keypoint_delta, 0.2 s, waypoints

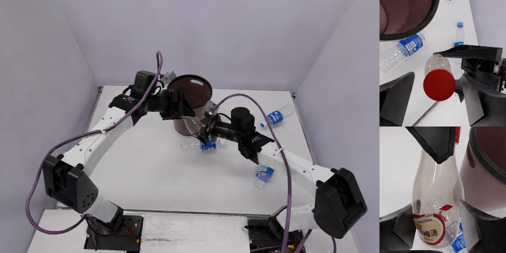R 41 646 442, -85 26 46, 44 -13 89, 57. L -7 588 464, 76 51 40, 64 -68 -35, 74. Camera 874, 1 82 57, 100 -1 0

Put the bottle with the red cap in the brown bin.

R500500500508497517492503483 L500496499498501503506495501
